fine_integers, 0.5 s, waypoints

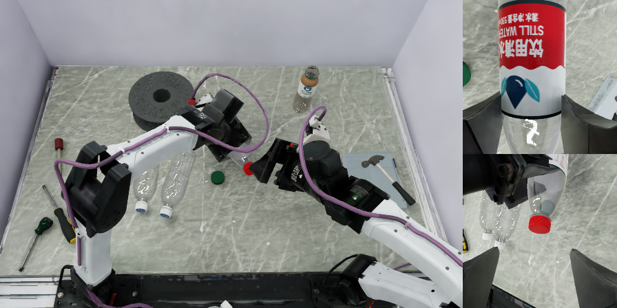R 239 -96 196, 74 45 -51, 11 -82 -56, 77. L 354 -32 110, 47 -28 -84, 41 -77 49, 54. Camera -176 13 948, 52 -3 -86, -2 -100 2
23879,-9609,19635,-23042,1945,-10704,7734,35435,-3152,10966,25630,7404,5489,5377

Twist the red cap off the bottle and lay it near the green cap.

25069,-8072,19384,-23070,977,-13553,7716,35354,-3066,14137,23746,10409,6275,4014
